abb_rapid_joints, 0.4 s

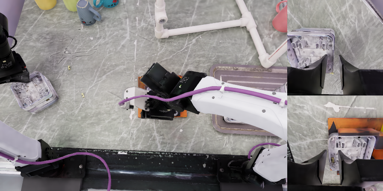R joints 55 97 58 -32 -13 -36, 178 -24 45, 1 39 -92, 100 3 3, 30. L joints 20 103 75 -69 -21 -109, 280 436 80, -22 30 -93, 80 60 1, 29. Camera -2 7 706, 34 3 -94, 3 -100 -2
T_ROB_R: MoveAbsJ [54.9,96.8,57.7,-32.0,-12.5,-35.5], vmax, fine, tool0;
T_ROB_R: g_MoveTo 30.2;
T_ROB_L: MoveAbsJ [19.9,103.3,74.9,-68.9,-21.3,-109.0], vmax, fine, tool0;
T_ROB_L: g_MoveTo 29.4;

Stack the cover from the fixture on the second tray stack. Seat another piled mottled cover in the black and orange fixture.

T_ROB_R: MoveAbsJ [54.5,96.7,55.1,-31.3,-13.0,-35.9], vmax, fine, tool0;
T_ROB_L: MoveAbsJ [19.4,103.4,73.7,-67.1,-21.4,-108.0], vmax, fine, tool0;
T_ROB_L: g_MoveTo 29.6;
